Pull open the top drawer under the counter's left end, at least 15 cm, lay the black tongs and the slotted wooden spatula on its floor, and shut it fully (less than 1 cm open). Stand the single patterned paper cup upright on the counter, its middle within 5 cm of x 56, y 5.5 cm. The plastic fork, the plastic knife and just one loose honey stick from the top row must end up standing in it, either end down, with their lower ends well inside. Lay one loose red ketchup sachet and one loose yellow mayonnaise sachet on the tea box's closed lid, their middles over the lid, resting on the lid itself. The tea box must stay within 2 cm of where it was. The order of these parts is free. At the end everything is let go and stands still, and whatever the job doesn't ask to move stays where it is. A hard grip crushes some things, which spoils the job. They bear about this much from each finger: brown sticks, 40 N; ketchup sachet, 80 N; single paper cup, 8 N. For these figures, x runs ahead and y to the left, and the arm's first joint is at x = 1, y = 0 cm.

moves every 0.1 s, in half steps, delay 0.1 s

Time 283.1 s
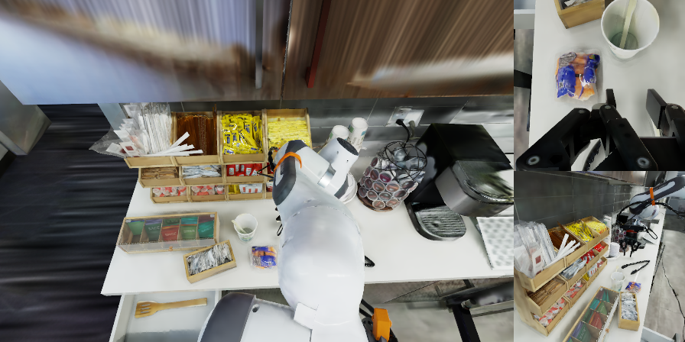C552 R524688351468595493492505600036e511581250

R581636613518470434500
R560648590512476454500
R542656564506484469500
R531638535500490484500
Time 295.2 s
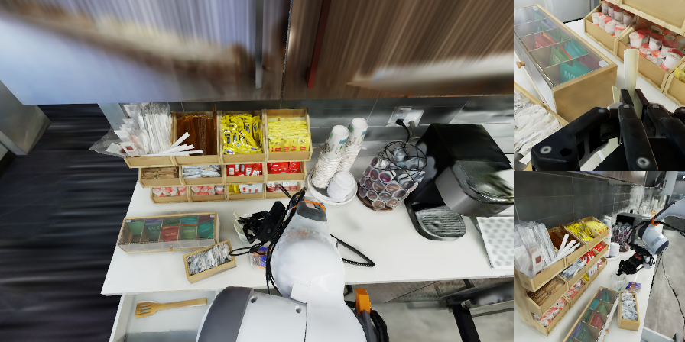C552 R486701350420538546550501587008e511581251

R512512527
R511506526
R511502526
R511502526
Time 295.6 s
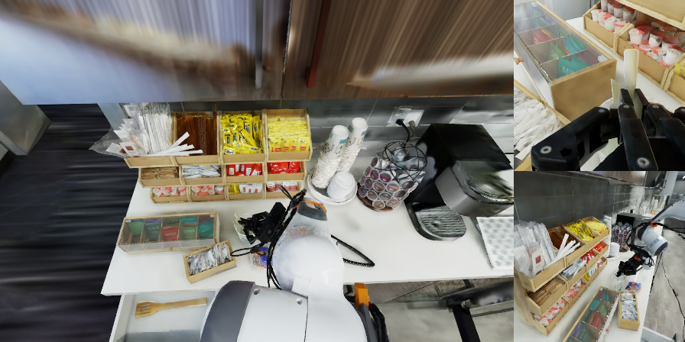C552 R487702350420538546550501587008e512582252

R512502525
R509506521
R506506515
R501506507
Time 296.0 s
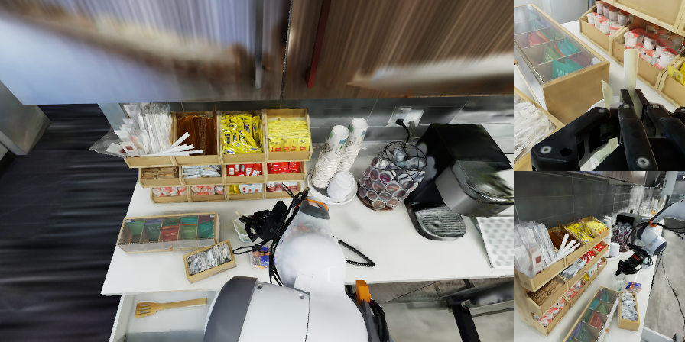C552 R488702353419536547550501586008e513583254

R498502504
R496498500
R496496498
R499496497
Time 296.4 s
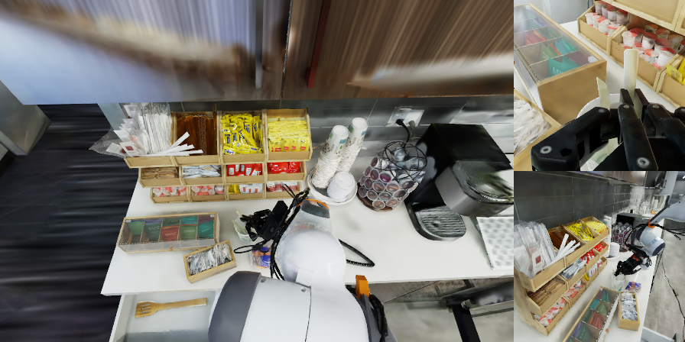C552 R488703354419535547550501587008e513584255

R501496498
R502496496
R501496498
R499496497
R499496497
R499496497
R499496497498500499516
R499498497498500499516
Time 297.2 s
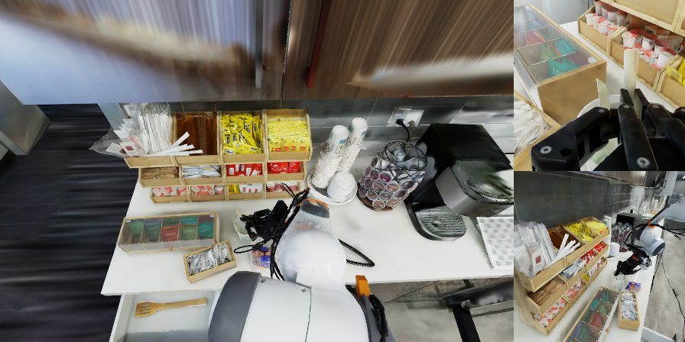C552 R488703354419535547550500587008e513584255

R500498496498500499516
R498500495498500499507
R498502495
R498504495
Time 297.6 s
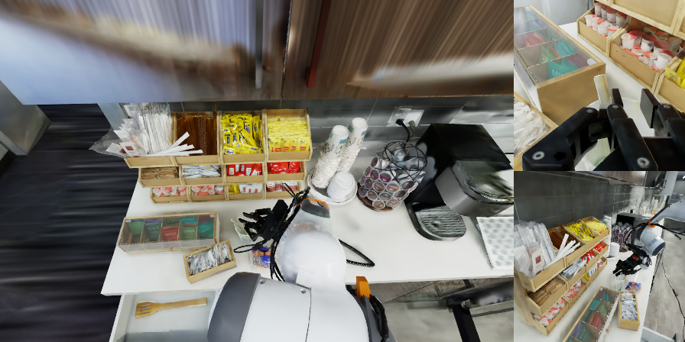C552 R488702354419535547550500587025e513584255

R498504495
R499502497
hold
hold
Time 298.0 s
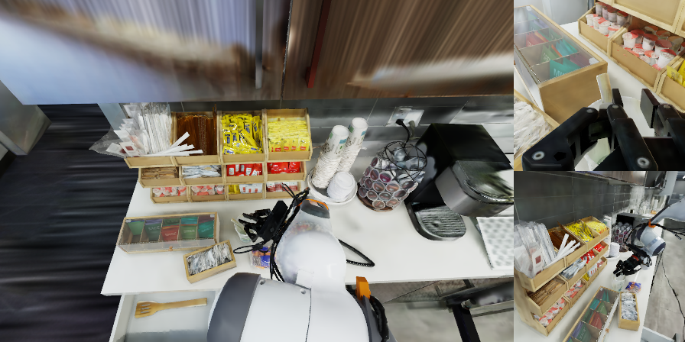C552 R488702353419535547550500586025e513584254

hold
R510494494
R520486488
R541460475
R563436464
R590430449493496492500
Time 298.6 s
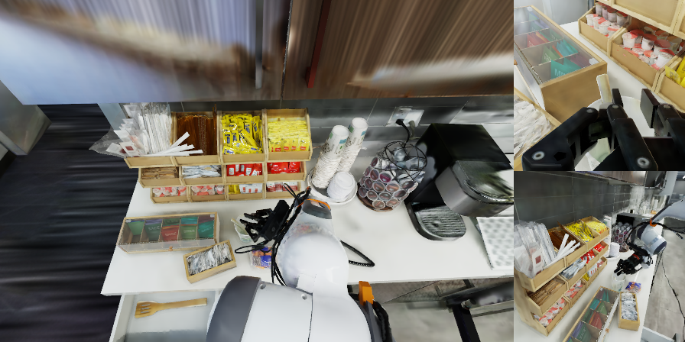C552 R492699352420537547550501586025e513582251

R605430437486492488500
R624476429472486473510
R634522427462482461510
R647556437456482451536
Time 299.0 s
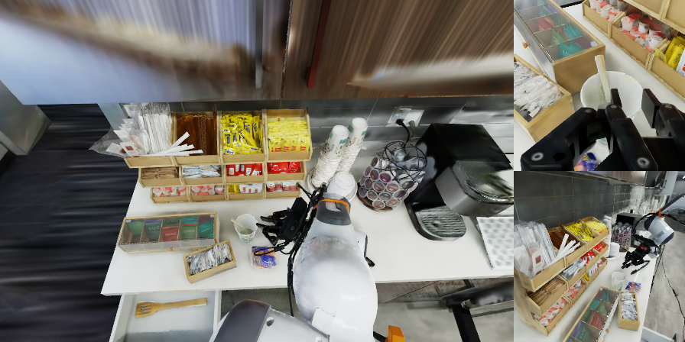C552 R507694343423549540547503588031e514578243

R657574452455484445529
R668570465458488443540
R678564475463490443540
R686554486468494441532
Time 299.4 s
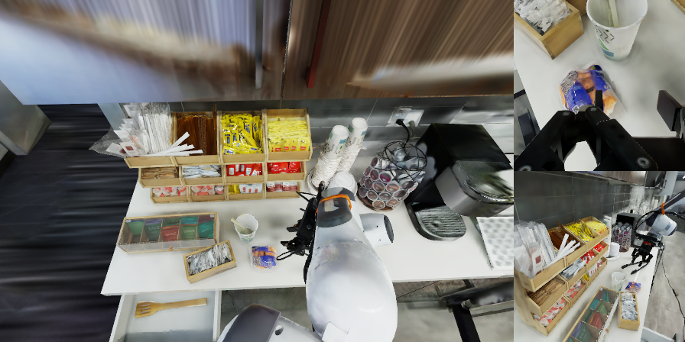C552 R530701333439576521543510590061e515578241

R690544490471494441523
R689532497475496443513
R686520502477496442500
R686510506479498443500
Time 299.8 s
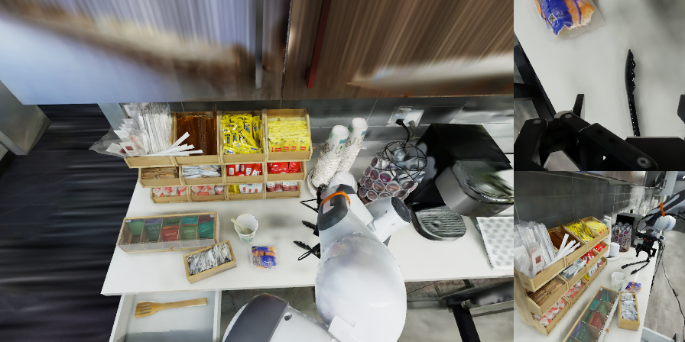C552 R558704330466593510545507589088e517579244

R685504508482498442500
R654540510485498453500
R623578508488496464500
R579602507489496478500
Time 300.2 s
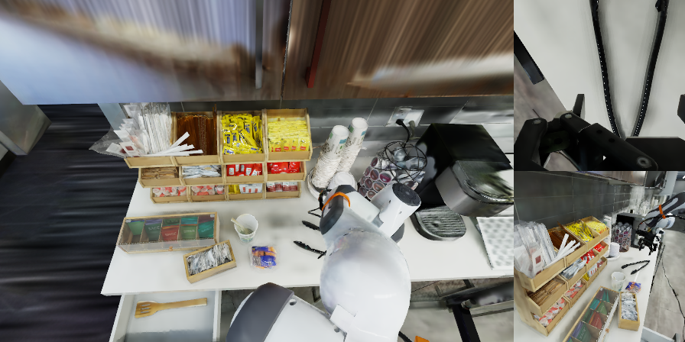C552 R582703330492600505547499588088e518581247

R548610504489496487500
R529582505489496494500
R521552507493496496500
R518526510494496499500
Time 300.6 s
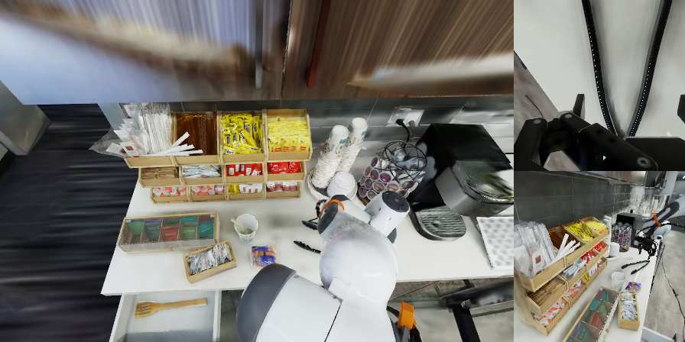C552 R588715329499600502547499588088e520585254

R514514508
R512514507
R510516503496496500500
R509518500495496502500
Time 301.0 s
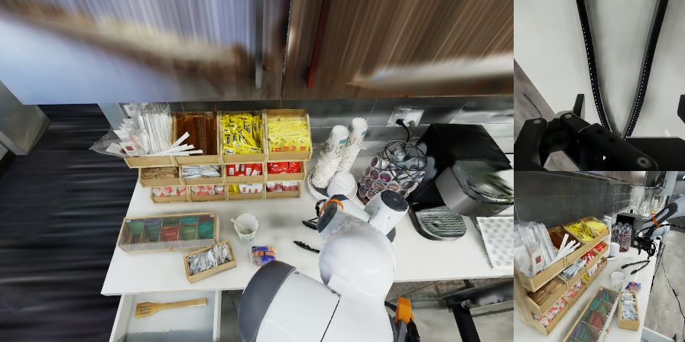C552 R589716331500600502546498589088e521587256

R508516498
R504510497
hold
R498496499
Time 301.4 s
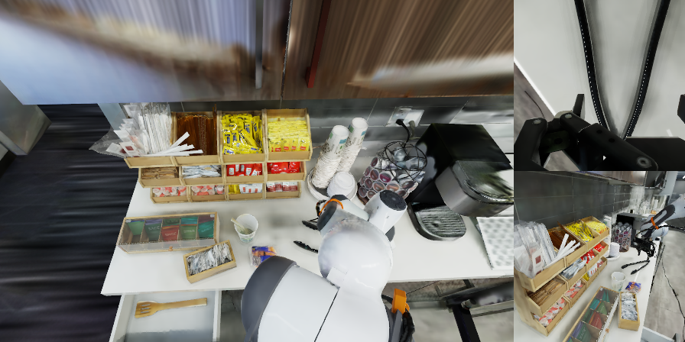C552 R590719331500600500546500589088e521588258

R496494498
R496494498
R495496497
R495496497
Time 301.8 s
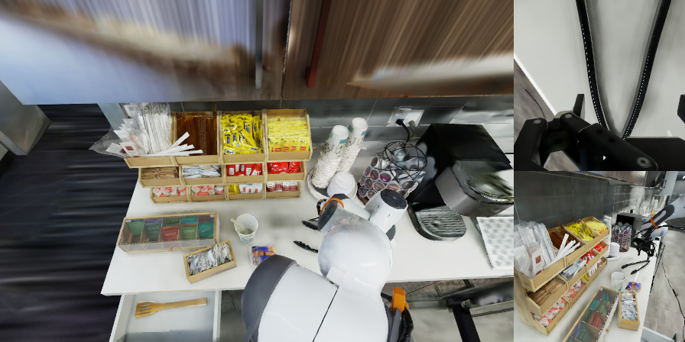C552 R590718331500600499545501589088e521589258

R494496499
R495496497
R495496497
R496496498
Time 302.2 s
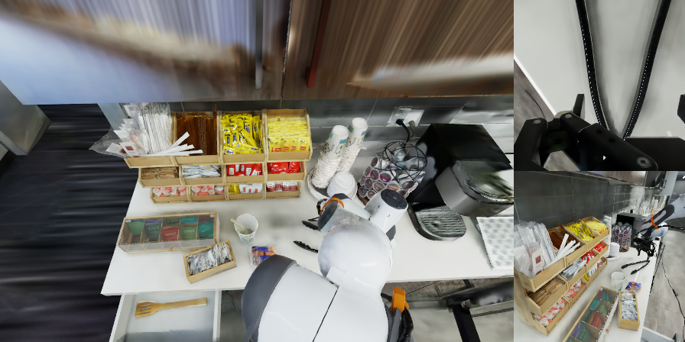C552 R590718331499600499545501589088e521589258

R494508494
R493520492
R492542489
R493562487
R498574495
R504582500
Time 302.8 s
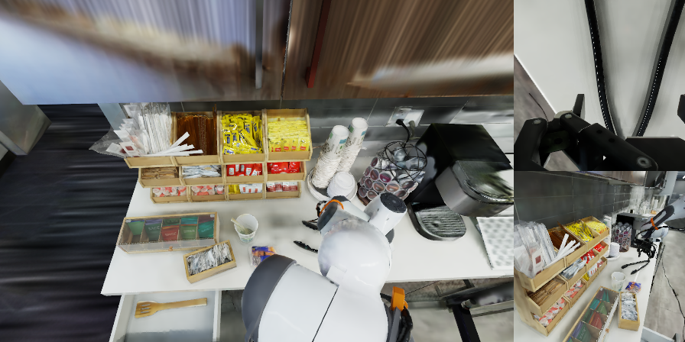C552 R588722328497600499545503589088e522589259

R508572507503500495500
R511558509503500495500
R513538509503500495500
R513524509505500496500
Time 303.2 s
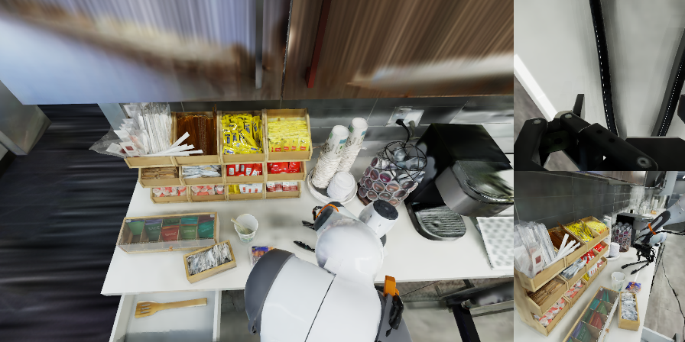C552 R587730328497600498545503589088e522592262

R515516510506500494500
R515514510505500496500
R513514509505500496460
R513514509505500496460
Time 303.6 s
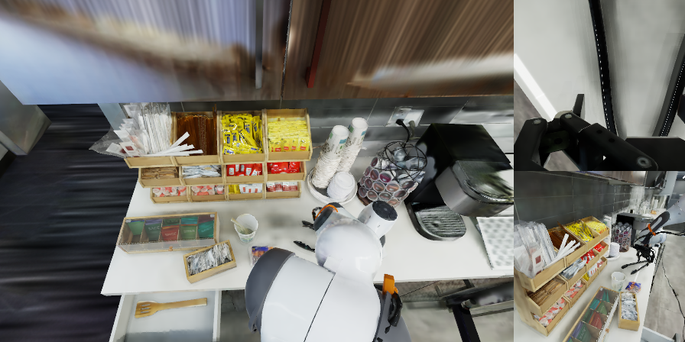C552 R588731328498600498545503589087e523593263

R511514509503500495460
R506516501501500498460
R500516496498500499460
R497520489496500503460
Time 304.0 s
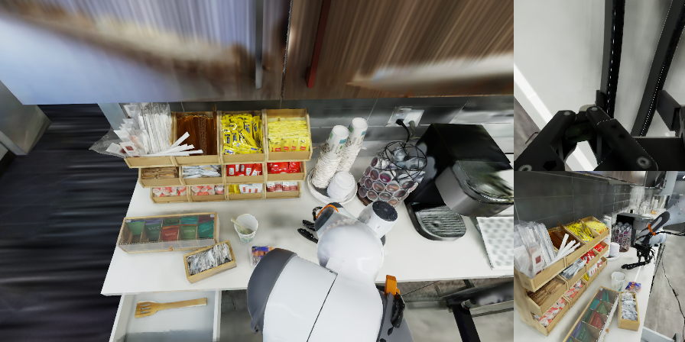C552 R590730331501600502545498589045e523593263

R493522484494500503460
R489524483494500503466
R493510492496500503476
R500500500500500500486
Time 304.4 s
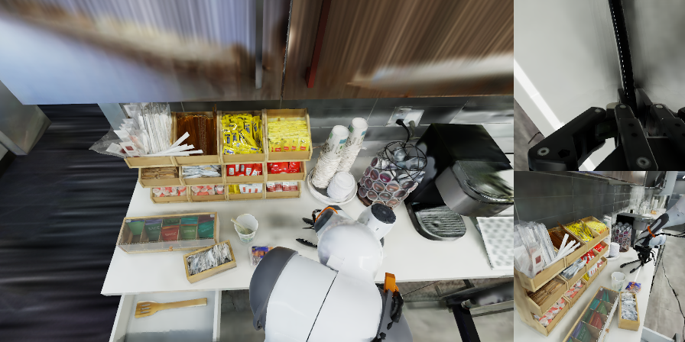C552 R589733329500600500545500589010e524594264

R500500500500500500494
R500500500500500500495
R500500500500500500495
R500500500500500500525
